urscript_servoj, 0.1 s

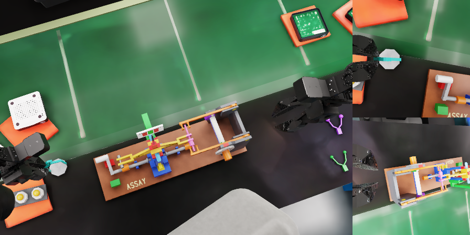R joints -79 -96 93 -126 -35 23 52, 328 -301 207, 9 49 -87, 99 -17 0, 23. L joints -28 57 -39 -91 -10 28 -71, 441 345 60, 4 -25 -97, -99 -15 0, 6. Camera 153 38 1142, 28 -9 -96, -32 -95 0
servoj([-1.3734, -1.6735, 1.6314, -2.1906, -0.6068, 0.3966, 0.9159]) # right
rq_move(191) # right
servoj([-0.4854, 0.9905, -0.6788, -1.5890, -0.1717, 0.4847, -1.2371]) # left
rq_move(239) # left

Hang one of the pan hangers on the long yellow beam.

rq_move(190) # right
servoj([-0.4901, 1.0182, -0.6632, -1.6425, -0.1608, 0.5223, -1.2660]) # left
rq_move(255) # left
